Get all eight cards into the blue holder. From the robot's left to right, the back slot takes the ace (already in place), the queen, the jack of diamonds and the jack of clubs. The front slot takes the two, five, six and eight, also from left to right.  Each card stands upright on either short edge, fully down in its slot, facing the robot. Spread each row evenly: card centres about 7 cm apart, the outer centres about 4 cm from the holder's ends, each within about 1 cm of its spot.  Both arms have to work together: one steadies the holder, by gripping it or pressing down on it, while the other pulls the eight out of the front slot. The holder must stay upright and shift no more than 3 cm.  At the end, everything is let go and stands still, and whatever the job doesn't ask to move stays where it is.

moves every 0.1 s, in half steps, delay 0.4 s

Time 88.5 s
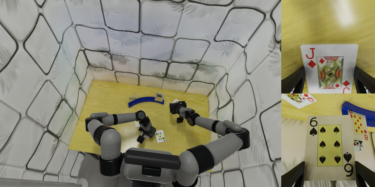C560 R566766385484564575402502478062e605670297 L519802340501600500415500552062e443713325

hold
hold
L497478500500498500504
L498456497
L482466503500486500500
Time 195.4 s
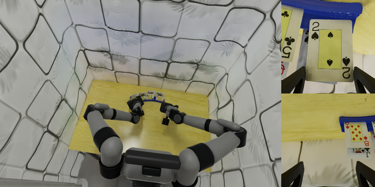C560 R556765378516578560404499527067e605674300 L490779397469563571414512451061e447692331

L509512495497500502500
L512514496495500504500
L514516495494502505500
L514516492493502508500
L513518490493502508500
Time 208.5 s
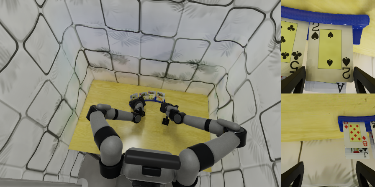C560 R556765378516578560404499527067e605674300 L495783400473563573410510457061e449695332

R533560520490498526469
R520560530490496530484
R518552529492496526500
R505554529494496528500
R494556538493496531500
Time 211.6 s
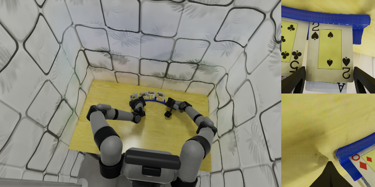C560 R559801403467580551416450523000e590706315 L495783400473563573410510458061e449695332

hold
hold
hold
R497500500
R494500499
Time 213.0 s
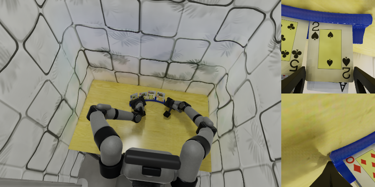C560 R557800403466579551417450523000e589706315 L496782400473563573410510458061e449695332

hold
hold
L497504500
hold
hold
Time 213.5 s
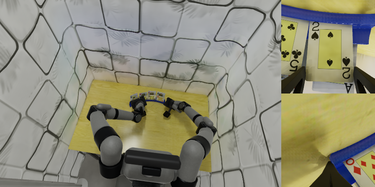C560 R557801403466579551417450523000e589706315 L497782400475563573409511460061e449695332

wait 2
R510496500 L496498498498498501500
R518494501 L495496496
R526468500500500500514 L492496496498496504500
R528442501498500501506 L489498496496494505500
R531432484503502488540 L491502495496494505500
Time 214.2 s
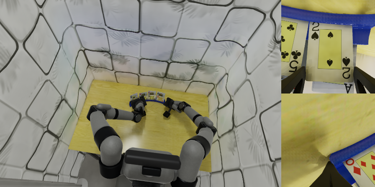C560 R557801403467579551417450523000e591705315 L497783400475563573409510460061e449695332

R529440462508504471540 L491502495496494505500
R521460461506502475540 L495500494498496504500
R522460463504504476540 L496500495498496504500
R522450460507506469530 L495502496498496504500
R513448465506504475514 L498500497
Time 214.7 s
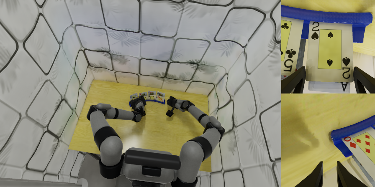C560 R561790397475581553412458523044e598696310 L495782400471564571410507457061e450695332

R510448470507504477500 L498500497497496502500
R507446464508502471500 L496502495
R505448461506502472500 L499502498498498504500
R502464486505500486500
R505470494504500489500 L500502497
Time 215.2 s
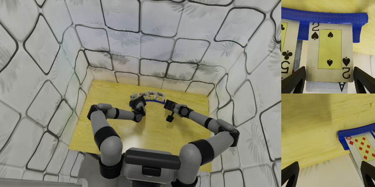C560 R564781387494583556407476526079e605685303 L495782399468564570411505455061e450695332

R503472485505500486500
R497470482505500486500
R494472489504500489500
R501476494504500492500
R501482494502500493500 L500502500
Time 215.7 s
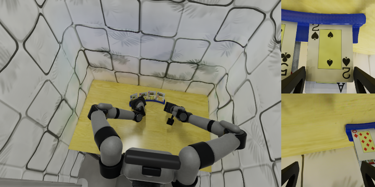C560 R564773379508581558404490527079e607677299 L495783399467564569411503455061e451695332

R502484496504500495500
R499484498504500495500
R502486499504500495500
R500486500504498495500
R500488497
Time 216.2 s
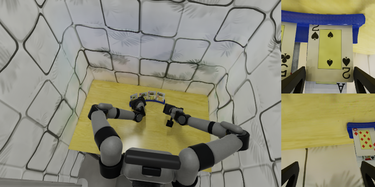C560 R563769375513580559404496527079e607674297 L495783399467564569411503454061e451695332

R500490500502500496500
R501492504
R499494506
R499494506
R499494506
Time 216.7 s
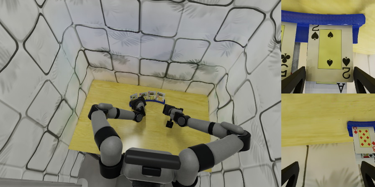C560 R563768374516579559404499527079e607672296 L495783399467564569411503454061e451695332

R499494506
R500496503
hold
hold
hold
L500500500500500500514
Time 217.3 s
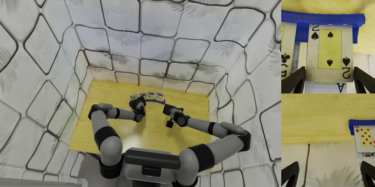C560 R563767374517579560404499527079e607672296 L495783399467564569411503454061e451695332

L500500500500500500505
hold
hold
hold
hold
hold
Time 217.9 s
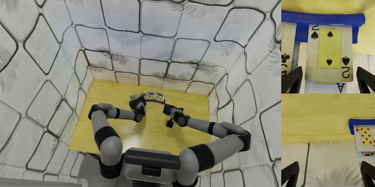C560 R563767374517578560404499527079e607672296 L495783399467564569411503454066e451695332

L504492492
L508486484
L523478474500504500500
L535470473500508500500
L554482481500518503507
L561498493500524503507
L556506497500522503505
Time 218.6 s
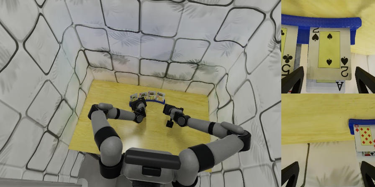C560 R563767374517578560404499527079e607672296 L497782396467565569411502455066e452694333

L547508499500520500500
L540512499500520500500
L534510501500518500500
L529512498499516498500
L525510496499512498500
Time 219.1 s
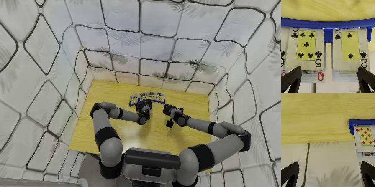C560 R563767374517578560404499527079e607672296 L509780393477564573405500470073e454693334

L516508498500508500500
L510506503
L505506506
L503504508
L503504508
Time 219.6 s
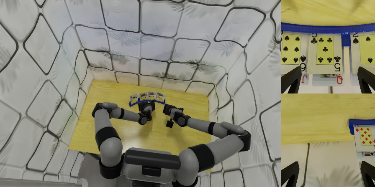C560 R563767374517578560404499527079e607672296 L515782394484564575402500480073e456694334

L505504509
L505504509
L505502504
L506500501
L507500499
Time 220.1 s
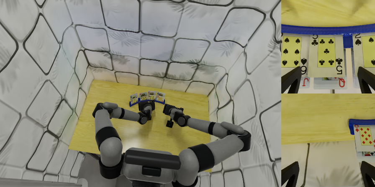C560 R563767374517578560404499527079e607672296 L514783396485564575402499481073e457695334

L507500499
L507500499
L507500499
L504500499
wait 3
L499502511
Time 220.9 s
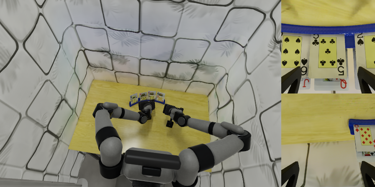C560 R563767374517578560404499527079e607672296 L515783396485564575402500481073e457695334

L498502524
L493502531
L493502523
L497504515
L497504512
L497502512
L496500511
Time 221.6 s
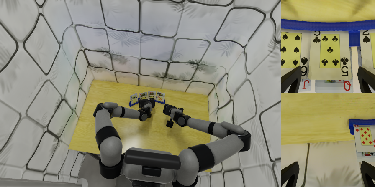C560 R563767374517578560404499527079e607672296 L514783401486564576402500482073e457696334

L496500511
L497502510
L496502511
L496502505
hold
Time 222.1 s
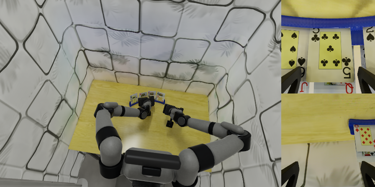C560 R563767374517578560404499527079e607672296 L514783404486564576402500482073e458696335

hold
L500502500500498500483
L498502501500498500483
L498500501500498500491
L497500500500498500495
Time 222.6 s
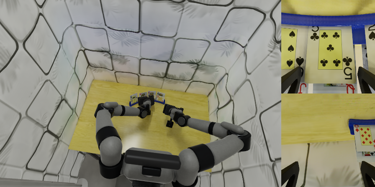C560 R563767374517578560404499527079e607672296 L514783406486564576402500482073e458696335

L497500500500498500495
L500500500500500500495
L500500500500500500505
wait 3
L497498500
L496496501496498498500
L492496503
L491496502497498500500
L487498500496498501500
L484500499496496501500
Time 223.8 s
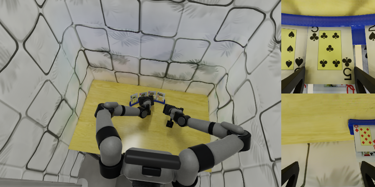C560 R563767374517578560404499527079e607672296 L514783406486565575402501481061e458696335

L484502499
L487502500
L488504501
L490504503
L491502502
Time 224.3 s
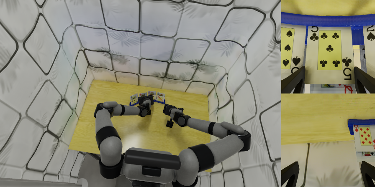C560 R563767374517578560404499527079e607672296 L513783405485567573402501479061e457696335

L491502502
L491502502
L491502502
L491502502
L491502502
L491502502
L494502502
L496502501
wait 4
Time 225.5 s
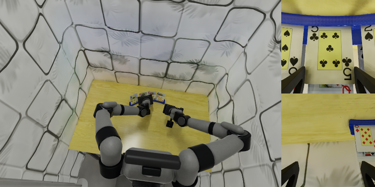C560 R563767374517578560404499527079e607672296 L512783406484567573402501478061e457696335

L500500500500500500514
L502500499500500500505
hold
L504496502
L504496502
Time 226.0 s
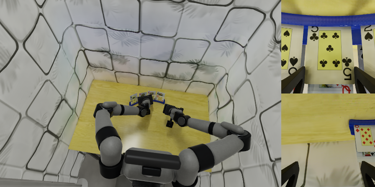C560 R563767374517578560404499527079e607672296 L511784406484567573402501478065e457696335

L504496502
L504496502
L507492492
L505486484
L508474471
L501462466
L487462454506498501515
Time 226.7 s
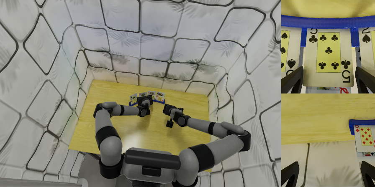C560 R563767374517578560404499527079e607672296 L511784405484567572402501478066e456695334

L474466447510498500515
L473478458507498499508
L474478457506500498500
L479468450506500498500
L478474446504500499500
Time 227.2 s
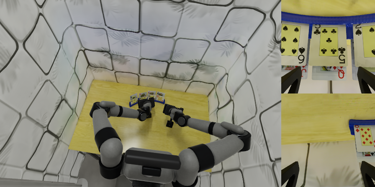C560 R563767374517578560404499527079e607672296 L512777394485566574402502479080e452690333

L492472451497500500500
L503470455492502499500
L511470459490502500500
L501482469491500502500e500472497
L506488478490500503500
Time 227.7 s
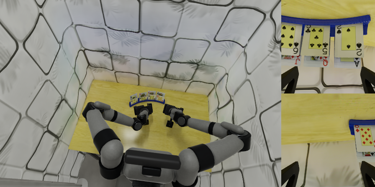C560 R563767374517578560404499527079e607672296 L507772381486565575402504479080e446685331

L515488486491502502500
L521486488492502499500
L517488489492502499500
L511490491493502501500
L508490494494500502500
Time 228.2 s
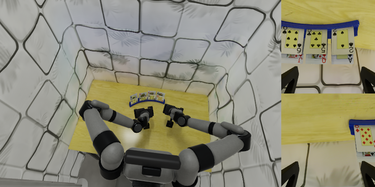C560 R563767374517578560404499527079e607672296 L510767373487571569402502480080e445679330

L506492495496500501500
L508492494496500501500
L509492493494500502500
L508492497
L504494499
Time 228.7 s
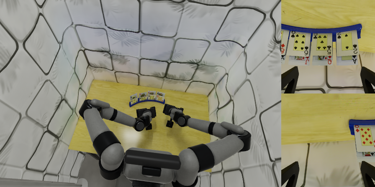C560 R563767374517578560404499527079e607672296 L513765371488575565402501481080e446678330

L503498498
L503498498
L503498498
L503498498
L503498498
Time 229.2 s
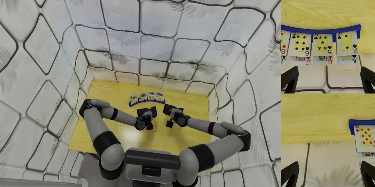C560 R563767374517578560404499527079e607672296 L514765370487576563402499481080e446677330

L504498499
hold
hold
hold
hold
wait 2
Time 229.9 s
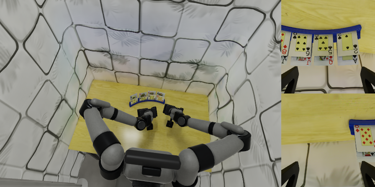C560 R563767374517578560404499527079e607672296 L514765370487576563402499481080e446677330

hold
hold
hold
hold
hold
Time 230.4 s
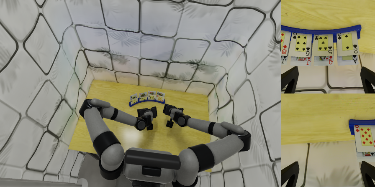C560 R563767374517578560404499527079e607672296 L514765370487576563402499481080e446677330

hold
hold
hold
hold
hold
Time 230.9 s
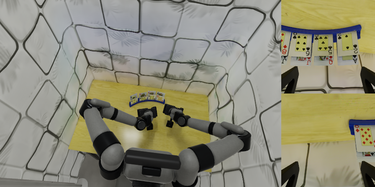C560 R563767374517578560404499527079e607672296 L514765370487576563402499481080e446677330

done
